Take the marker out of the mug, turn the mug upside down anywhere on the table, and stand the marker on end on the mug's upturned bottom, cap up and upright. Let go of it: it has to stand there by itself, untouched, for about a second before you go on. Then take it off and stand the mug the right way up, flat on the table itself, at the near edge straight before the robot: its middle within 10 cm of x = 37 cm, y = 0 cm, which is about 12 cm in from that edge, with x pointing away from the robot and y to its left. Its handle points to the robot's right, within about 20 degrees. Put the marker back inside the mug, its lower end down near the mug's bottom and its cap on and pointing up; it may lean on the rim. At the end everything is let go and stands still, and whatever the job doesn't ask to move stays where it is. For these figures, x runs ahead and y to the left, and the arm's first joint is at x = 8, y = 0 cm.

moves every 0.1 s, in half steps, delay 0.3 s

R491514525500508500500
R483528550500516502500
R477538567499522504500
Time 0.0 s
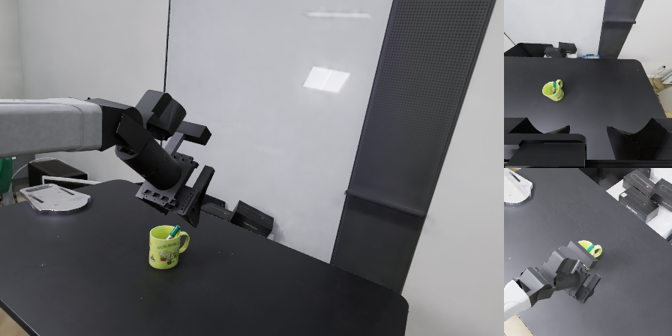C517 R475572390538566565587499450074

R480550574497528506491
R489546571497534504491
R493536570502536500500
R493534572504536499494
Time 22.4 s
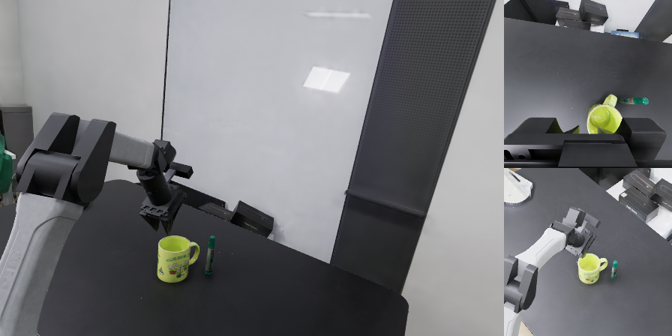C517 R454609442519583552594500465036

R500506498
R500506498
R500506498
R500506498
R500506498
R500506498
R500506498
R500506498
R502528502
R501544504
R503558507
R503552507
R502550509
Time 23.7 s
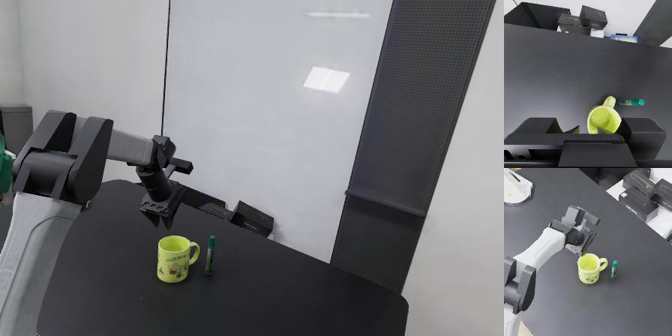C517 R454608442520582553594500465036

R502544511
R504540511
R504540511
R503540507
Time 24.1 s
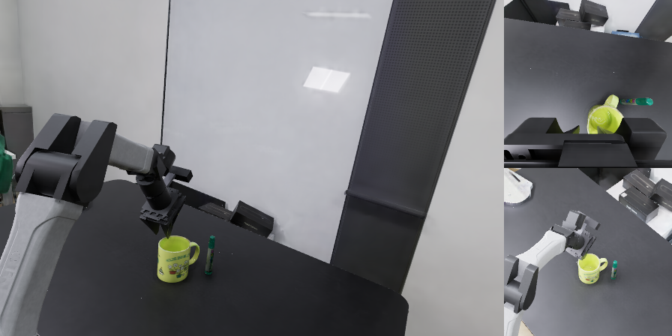C517 R454614442519583553594500465036

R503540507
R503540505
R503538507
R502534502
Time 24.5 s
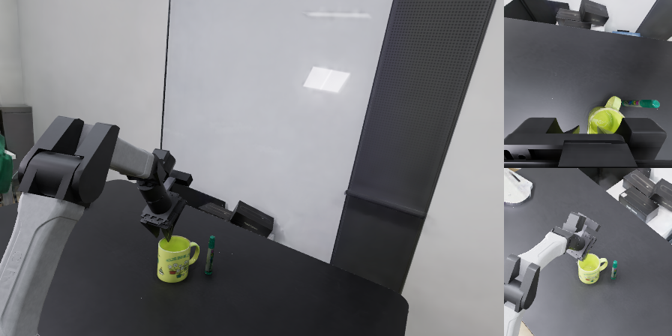C517 R454617443520582553594500465036

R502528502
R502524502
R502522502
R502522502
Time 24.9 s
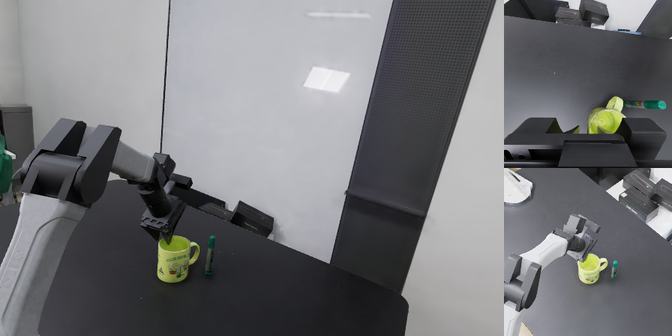C517 R454619443520582553594500465036

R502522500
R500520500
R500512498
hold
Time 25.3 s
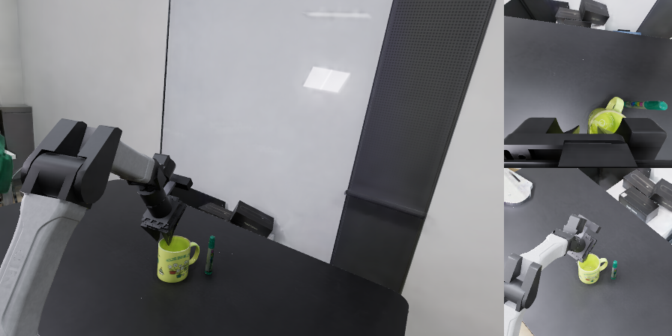C517 R455620444520582553594500465036

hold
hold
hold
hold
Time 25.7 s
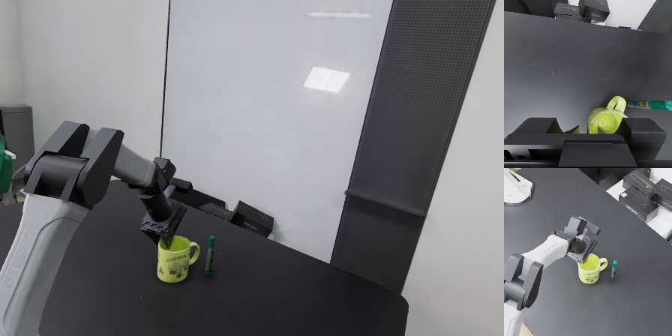C517 R455622443520583553594500465036

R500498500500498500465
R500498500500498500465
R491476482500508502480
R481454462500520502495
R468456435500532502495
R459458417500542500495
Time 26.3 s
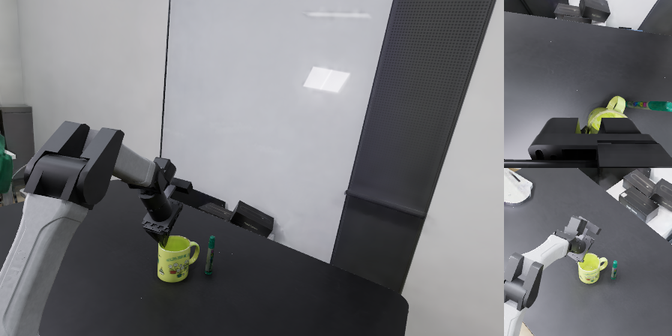C517 R455622443519583553594500466005

R453460414502548498495
R454458422507552497495
R461458427511556496495
R469458429511556496495
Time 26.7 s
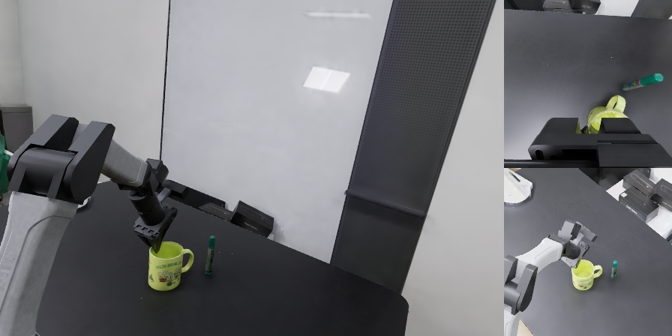C517 R449622431525586545588500452005

R483458452511544494495
R489458461511540494495
R492458468512536492495
R490458466512532492495
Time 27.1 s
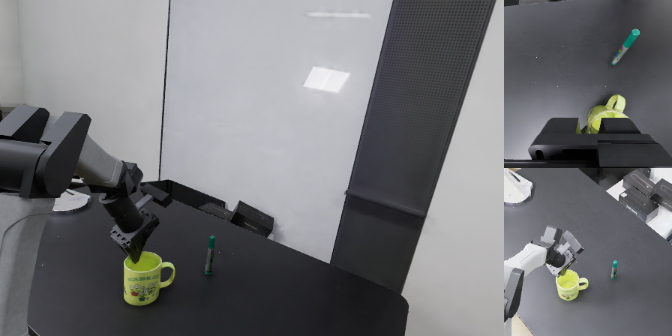C517 R442622419533587538576500434005

R490458468510528492495
R496458479512522492495
R503464493512516492495
R508470501512510492495
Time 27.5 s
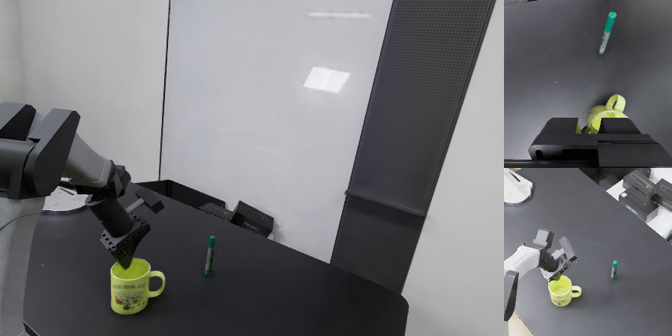C517 R439622413538587533566499425005

R509476506512508492495
R507478505510506492495
R507484505510504492495
R507490505510504492495
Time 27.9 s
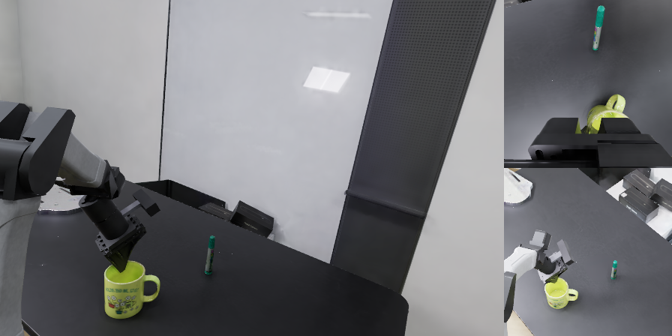C517 R438622411540586531562500422005

R507492505508504491495
R506492503505504493495
R506492503505504493495
R506492503505504493495
